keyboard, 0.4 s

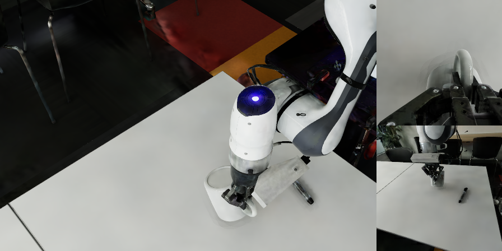R 134 986 635, 3 100 0, -76 3 -65, 13. Camera 1078, 0 75 66, 100 0 0

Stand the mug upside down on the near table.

> d9 f15 s10 i8 j7 x13
